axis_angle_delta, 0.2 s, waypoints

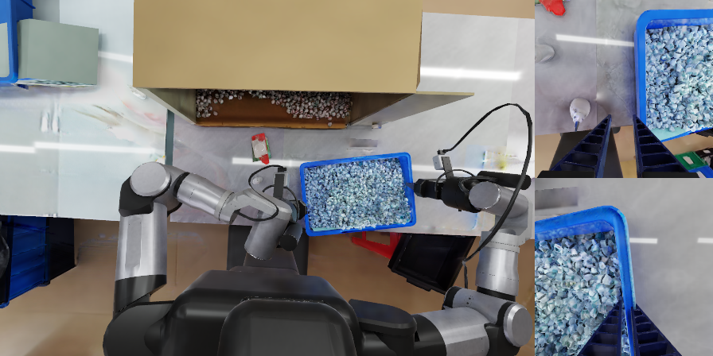R 284 -484 57, 15 25 -96, 7 -97 -24, 13. L 199 -73 121, 11 -25 -96, 8 -96 26, 29. Camera 303 7 936, -3 0 -100, 6 -100 0

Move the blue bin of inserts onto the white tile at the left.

right position: 0.3 1.0 0.4; rotation: 1.00 -0.01 0.06 1.4; gripper: 0.0
left position: -0.2 -0.8 -0.6; rotation: 0.47 -0.87 -0.18 0.4; gripper: 2.8
